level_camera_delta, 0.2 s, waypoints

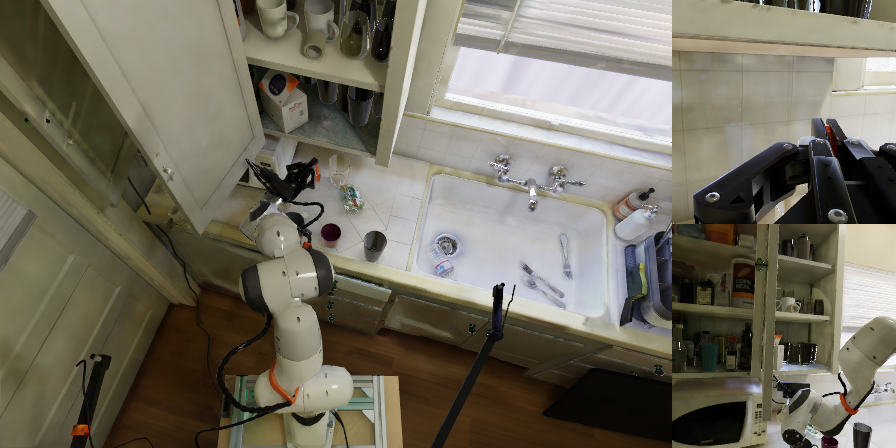R -74 1229 876, 64 -12 76, 77 -2 -64, 7. Camera 1507, 0 89 46, 100 0 0

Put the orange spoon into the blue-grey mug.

R457489415486495513493
